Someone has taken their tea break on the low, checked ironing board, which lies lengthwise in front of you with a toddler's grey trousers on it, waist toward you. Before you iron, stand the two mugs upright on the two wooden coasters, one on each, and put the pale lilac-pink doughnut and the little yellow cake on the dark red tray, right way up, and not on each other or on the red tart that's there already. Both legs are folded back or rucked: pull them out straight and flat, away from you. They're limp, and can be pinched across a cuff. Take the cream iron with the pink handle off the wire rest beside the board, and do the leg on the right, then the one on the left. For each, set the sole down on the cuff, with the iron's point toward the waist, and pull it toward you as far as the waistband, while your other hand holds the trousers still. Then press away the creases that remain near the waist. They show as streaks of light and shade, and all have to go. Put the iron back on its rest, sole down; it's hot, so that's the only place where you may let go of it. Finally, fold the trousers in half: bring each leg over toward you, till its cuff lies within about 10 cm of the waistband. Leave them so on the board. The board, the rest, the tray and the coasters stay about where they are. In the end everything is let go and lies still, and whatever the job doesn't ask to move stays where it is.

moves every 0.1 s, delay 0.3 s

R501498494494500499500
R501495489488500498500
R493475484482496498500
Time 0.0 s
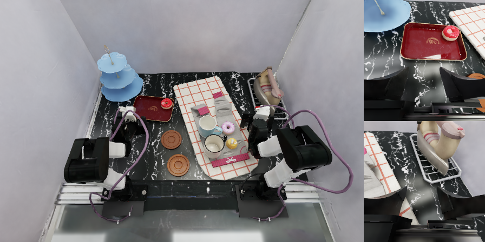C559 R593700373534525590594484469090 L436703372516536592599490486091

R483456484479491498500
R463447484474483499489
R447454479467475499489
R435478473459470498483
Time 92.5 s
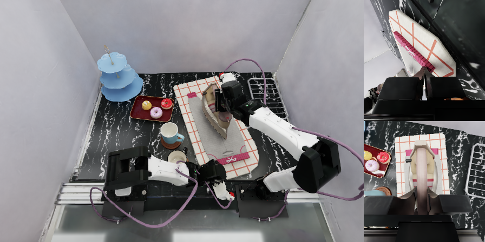C559 R540671377484560578598499520026 L538705313562571533438570465000

R503531475 L498503498
R506522466 L498502499
R508517456498498498490 L498502499
R509518451497498497490 L498502499
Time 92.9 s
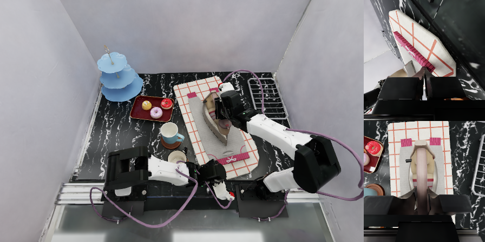C559 R541682375484562577598499521026 L538705313562571533438570465000

R507519464496499497490 L498502498
R508520476495500496490 L498503499
R508523486494501495490 L498503499
R508524489494502495490 L498503499
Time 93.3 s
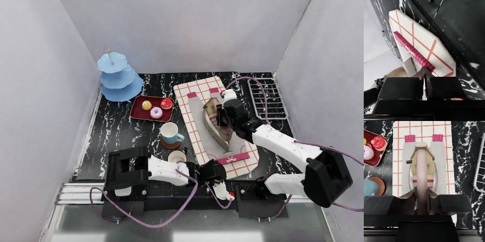C559 R541681365480558579597500525026 L538705313562571533438570465000

R508524489494502495490 L498503498
R507524489494502495490 L498502498
R507513491493501494490 L498503498
R506501493492500493490 L498503499
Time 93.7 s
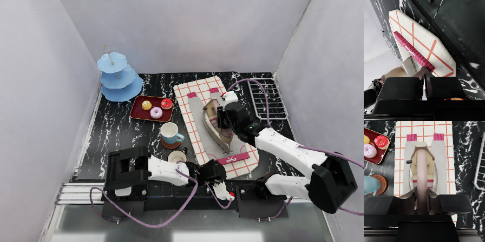C559 R541681363479558579597501525026 L538705313562571533438570465000

R502481503493499494490 L498503499
R499464511494499495490 L498503499
R494452524498499498490 L498503499
R489445533502499501490 L498502499
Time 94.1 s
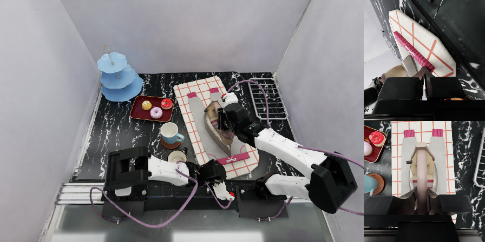C559 R542682362482561577597499524026 L538705313562571533438570465000

R492460526 L498502498
R496480515 L498503498
R499497503498497498490 L498502498
R501504499496497497490 L498502499
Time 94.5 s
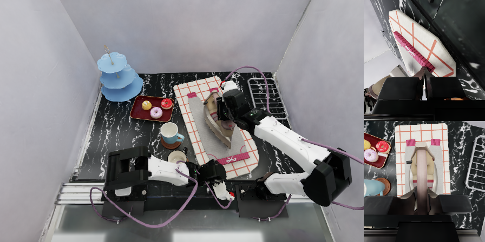C559 R540669368483561577597499522026 L538705313562571533438570465000

R500503500497497498490 L498502499
R499499502498497499490 L498502499
R498497503 L498503499
R498494504 L498503498
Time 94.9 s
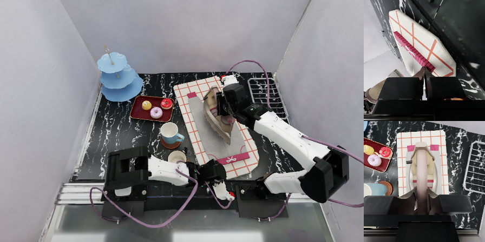C559 R540666370484561577598498522026 L538705313562571533438570465000

R498492503 L498502498
R498493502 L498502498
R499497501 L498503499
L498502499
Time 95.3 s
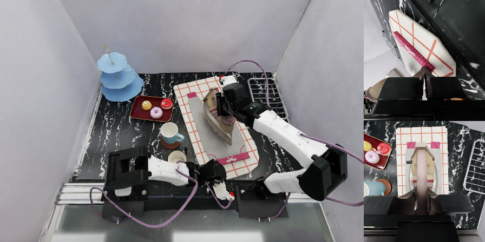C559 R540667370483564575597498524026 L538705313562571533438570465000

L498502499
L498502499
R510496506 L498503499
R520493512500499500490 L498503498
R538485524500500500490 L498503498
R550477532501501499490 L498502498
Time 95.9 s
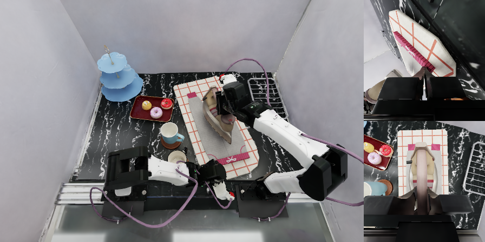C559 R540666371482563576597498525026 L538705313562571533438570465000

R556475538501502499490 L498503499
R555477540502502499490 L498502499
R553486538501500500490 L498502499
R552494537499500500490 L498503499
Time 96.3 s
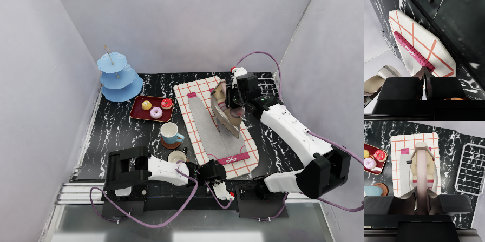C559 R553661378485562577598499520026 L538705313562571533438570465000

R552500536499499501490 L498503499
R552502537499500501490 L498503498
R552501538500500501490 L498502498
R551499538501499502490 L498503498
